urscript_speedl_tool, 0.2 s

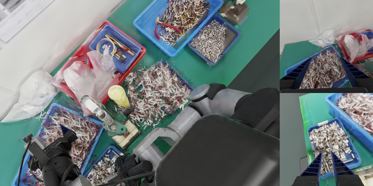R -90 953 -160, -49 79 -37, -53 7 85, 31. L -316 791 1, -50 61 62, 79 2 61, 103. Camera 1007, 0 98 19, 100 0 0

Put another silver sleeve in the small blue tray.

speedl(in_tool([-0.015, 0.005, 0.052, -0.04, 0.06, 0.27]), a=5) # right
rq_move(179) # right
speedl(in_tool([0.000, 0.000, 0.000, 0.00, 0.00, 0.00]), a=5) # left
rq_move(0) # left
